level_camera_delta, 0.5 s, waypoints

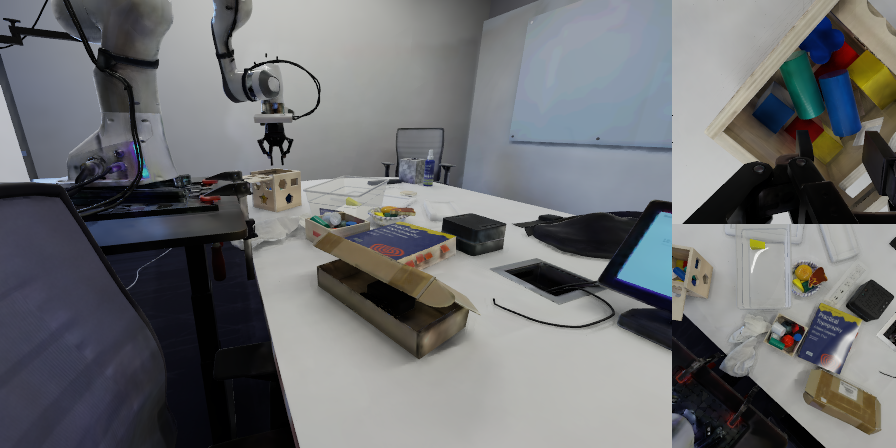R -231 139 1208, 2 100 -3, -100 2 -8, 36. Camera 315, 0 31 95, 100 0 0

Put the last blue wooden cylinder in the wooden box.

R588504438501557501501
